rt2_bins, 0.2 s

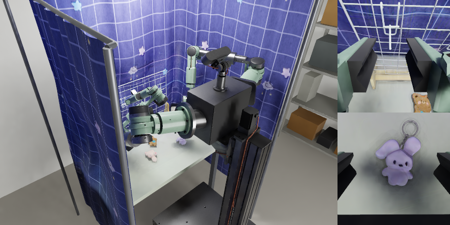R 370 -150 105, 23 -14 -96, -34 -94 5, 74. L 528 152 409, 79 -3 -61, -1 -100 2, 29. Camera -684 852 1265, 63 -53 -56, -65 -76 0

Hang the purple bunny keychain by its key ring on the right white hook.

0 118 127 119 129 132 124 0 128 128 128 128 128 128 154
